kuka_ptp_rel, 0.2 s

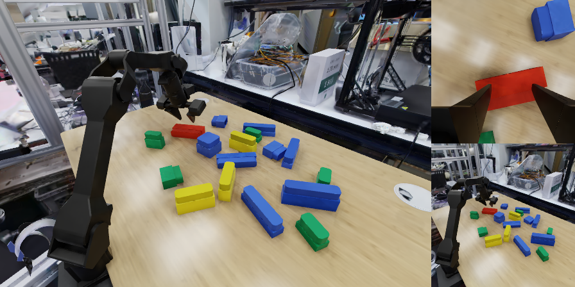R joints 43 130 118 -58 4 12, 390 347 70, 29 17 -94, 50 -86 0, 57. Camera 110 -314 414, 44 71 -55, 84 -55 -4

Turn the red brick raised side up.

PTP_REL {A1 0.05, A2 0.54, A3 -1.34, A4 1.91, A5 0.02, A6 0.04}
GRIP(57.2)
